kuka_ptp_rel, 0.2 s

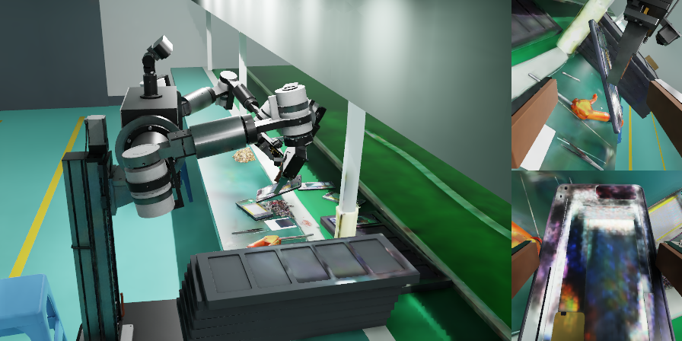R joints 10 96 -3 -67 -51 -85 81, 404 -31 183, -41 23 -88, 20 97 16, 73. L joints -11 47 27 -113 148 16 82, 427 120 212, 12 -97 -20, -69 -22 69, 55. Camera 84 -1769 878, 13 93 -34, 99 -14 0

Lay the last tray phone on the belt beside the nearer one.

R: GRIP(57.7)
L: PTP_REL {A1 8.39, A2 9.04, A3 1.52, A4 6.56, A5 -8.91, A6 8.56, A7 1.61}
L: GRIP(55.4)
